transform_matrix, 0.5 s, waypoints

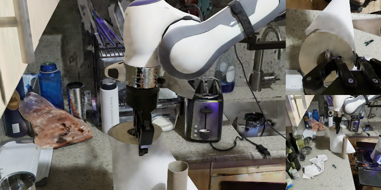R 438 -42 281, 1 0 -100, -24 97 0, 31. Camera 396 683 744, 5 -91 -41, -100 -5 0
matrix: -0.971 -0.239 0.013 0.438 -0.239 0.971 0.001 -0.042 -0.013 -0.002 -1.000 0.281; gripper: 0.031

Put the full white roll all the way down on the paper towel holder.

matrix: -0.971 -0.239 0.002 0.433 -0.239 0.971 0.005 -0.043 -0.003 0.004 -1.000 0.276; gripper: 0.042
